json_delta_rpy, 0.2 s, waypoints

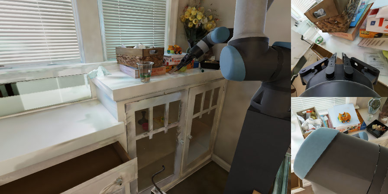R 504 -147 457, 53 52 -67, 33 -85 -40, 20. Camera -3 688 637, 64 -67 -38, -72 -70 0

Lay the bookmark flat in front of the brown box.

{"arm": {"position": {"x": -3.4, "y": -79.5, "z": 26.4}, "rotation": {"roll": 4.3, "pitch": -8.5, "yaw": -3.7}}}
